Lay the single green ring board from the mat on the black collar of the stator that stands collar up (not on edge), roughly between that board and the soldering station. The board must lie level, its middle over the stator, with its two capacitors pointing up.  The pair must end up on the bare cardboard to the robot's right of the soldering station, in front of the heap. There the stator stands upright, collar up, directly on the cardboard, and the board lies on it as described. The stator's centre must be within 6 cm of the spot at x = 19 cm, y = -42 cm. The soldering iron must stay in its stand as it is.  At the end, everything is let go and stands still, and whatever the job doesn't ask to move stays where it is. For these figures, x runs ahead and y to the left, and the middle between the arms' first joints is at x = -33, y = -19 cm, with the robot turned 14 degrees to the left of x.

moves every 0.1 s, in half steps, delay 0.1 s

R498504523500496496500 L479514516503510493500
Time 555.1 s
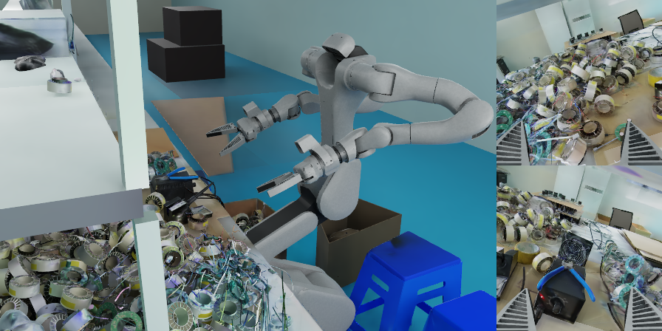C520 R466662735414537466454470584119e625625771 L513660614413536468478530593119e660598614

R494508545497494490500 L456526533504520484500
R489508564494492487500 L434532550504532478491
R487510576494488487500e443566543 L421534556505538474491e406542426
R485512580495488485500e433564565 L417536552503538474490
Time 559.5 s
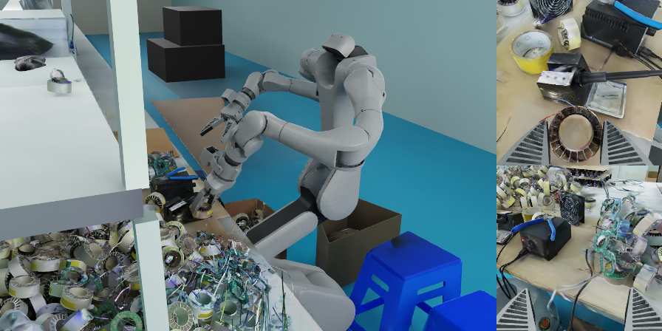C520 R460672788445558440427501568119e586637814 L462690653457582538566500575066e568606586

hold
L503462503
L504424508
L503394520
L505380534
L499408577499496502490e442460513
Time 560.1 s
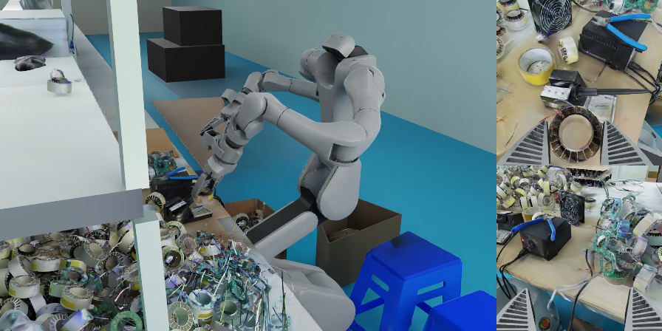C520 R460672788445558440427501568119e586637814 L463674655458582538565499576066e566602586

L489436605499492504490
L485460631499488502490e402468540
L485468655499488502490e388458554
L481474666499484502490e381456569
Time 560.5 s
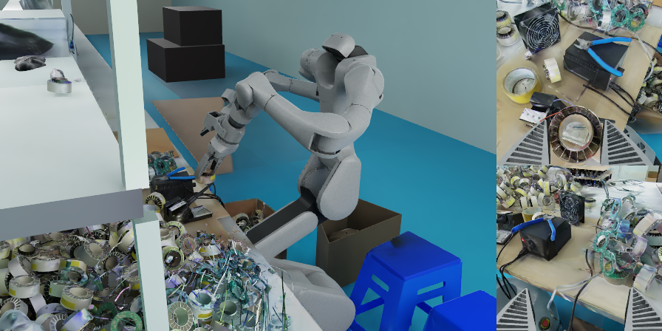C520 R460672788445558440427501568119e586637814 L464665673456583536562499578066e554597590

L480480661499482502490e381462584
L484492652499482504490e394446589
L487506643500484504490
L488508636502484505490
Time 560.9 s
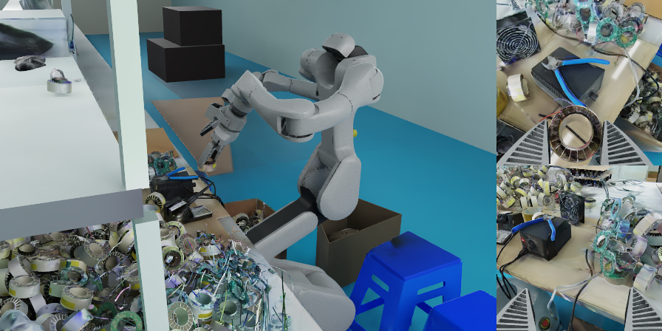C520 R460672788445558440427501568119e586637814 L463668703453584529552500585066e533588606

L485510633502484505490e425390638
L474522627500486506490e439432646
L465532623500490506490
L466556603
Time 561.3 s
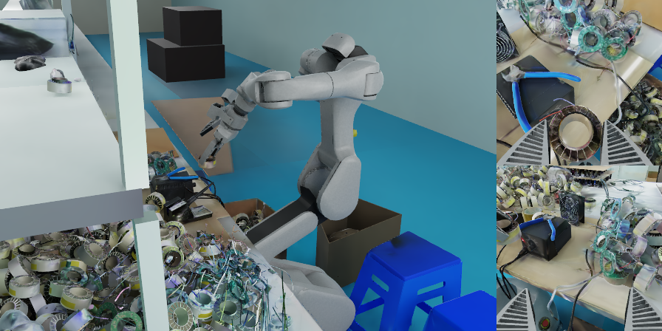C520 R460672788445558440427501568119e586637814 L460674728449583524542500591066e519574631

L464570585e483520609
L460568566e492512597
L457554559
L463550542
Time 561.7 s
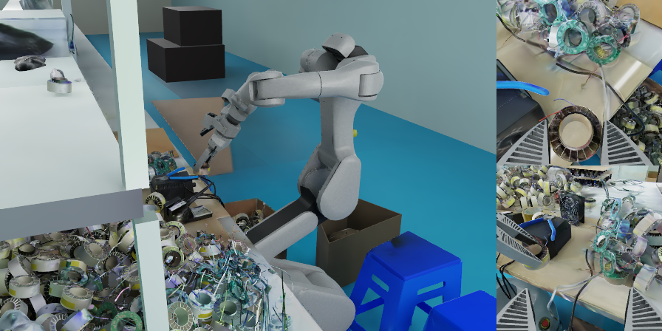C520 R460672788445558440427501568119e586637814 L453687743449583523541500591066e516579651

L475554531
L483548517
L488540510
L490528505
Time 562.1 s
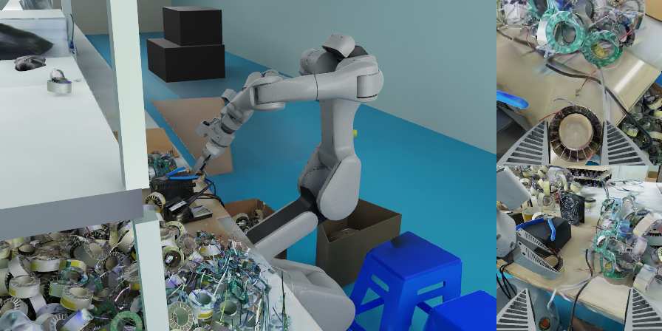C520 R460672788445558440427501568119e586637814 L448697748448582523541500591066e516584660

L495520502
L497510501500500500514
L497504501500498500511
L497500501499500502508
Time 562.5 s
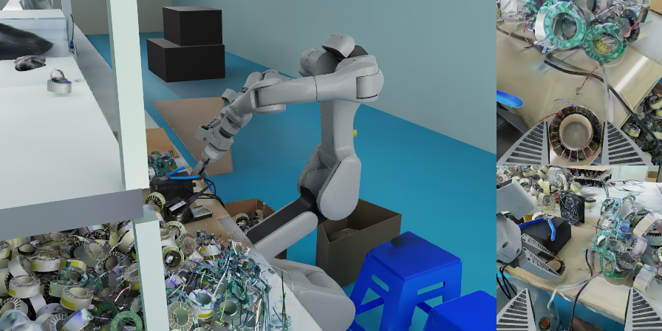C520 R460672788445558440427501568119e586637814 L447700748449583523541500591071e516586662

hold
hold
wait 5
L521472495
L541442488
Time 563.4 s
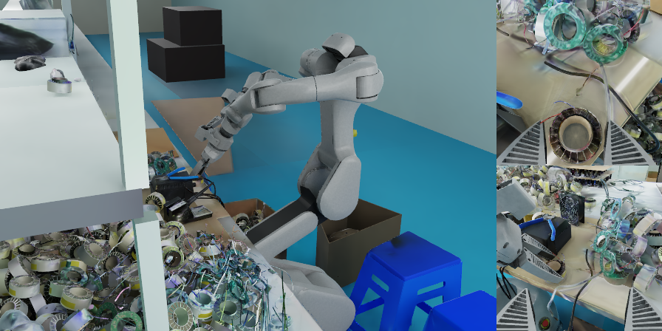C520 R460672788445558440427501568119e586637814 L447699748448582523541501591076e516585661

L554416465503498499495
L558406443502498501495
L549412416500500500487
L540422400500500500490e521420397
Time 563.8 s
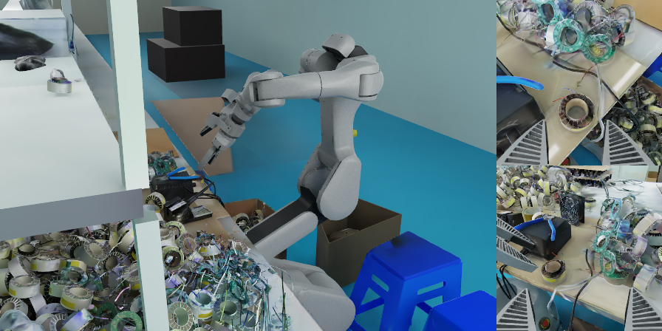C520 R460672788445558440427501568119e586637814 L459683741448582524541500591067e516576647

L531434383500502500487e536418392
L526438379499506502492
L518458370500512500490
L514476364500520500494
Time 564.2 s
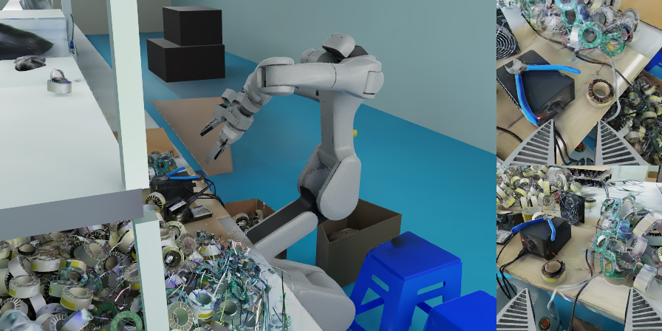C520 R460672788445558440427501568119e586637814 L467672720450582526546500589049e524563625

L508486358500524500492
L508490358500524500495
L507492355498524499493
L509492356498524499495
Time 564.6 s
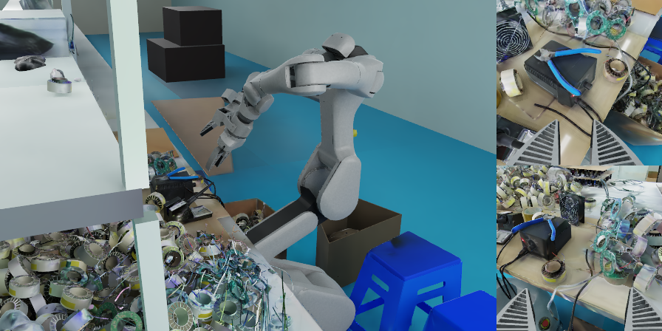C520 R460672788445558440427501568119e586637814 L469669694455582536562500578038e542559601

L510500354500520500493e613534420
L510506354500518500500e609546432
L519538358500510496500
L517550368500504496500
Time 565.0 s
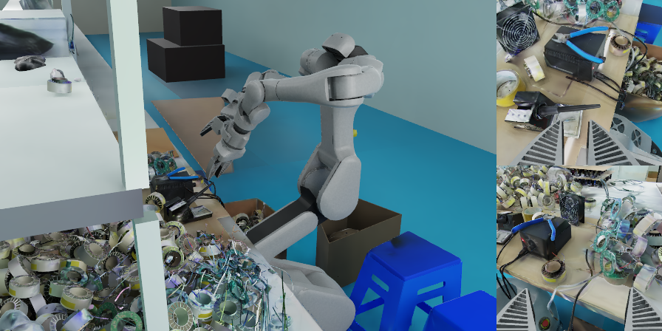C520 R460672788445558440427501568119e586637814 L470670667461582542575501566030e563563587

L516560378
L514564383e560548477
L515566384e553548484
L524576385503496497500
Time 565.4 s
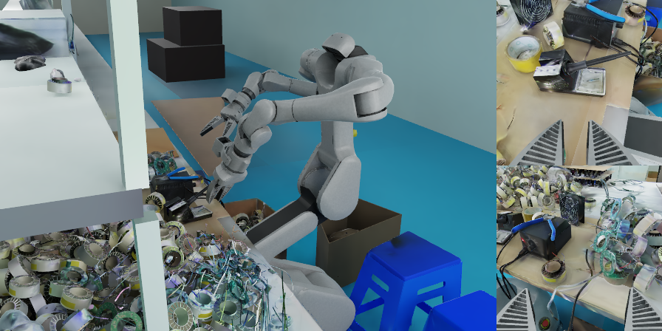C520 R460672788445558440427501568119e586637814 L473681642463582543577502564030e574571582

L518562406
L512546428
L506522462
L503508486
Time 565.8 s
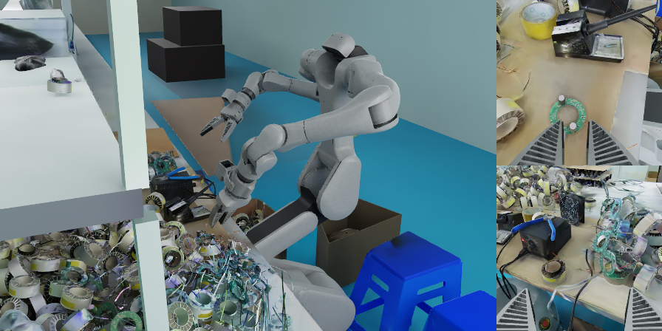C520 R460672788445558440427501568119e586637814 L476692626463582543576500565030e579576580

hold
hold
hold
hold
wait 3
